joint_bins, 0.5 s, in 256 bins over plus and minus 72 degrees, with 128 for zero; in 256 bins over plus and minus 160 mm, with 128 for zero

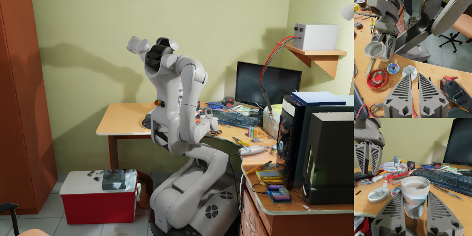R joints -110 -13 -22 -117 -8 -17 30, 151 121 52, 55 76 -34, 81 -59 0, 78. L joints -56 83 170 -109 -20 -12 -65, 46 279 106, -22 -40 -89, -92 40 5, 22. Base. Camera -1289 -1385 848, 58 74 -34, 78 -62 0

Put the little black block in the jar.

128 128 128 128 128 128 128 80 163 118 114 163 124 77 134 50 128 128 128
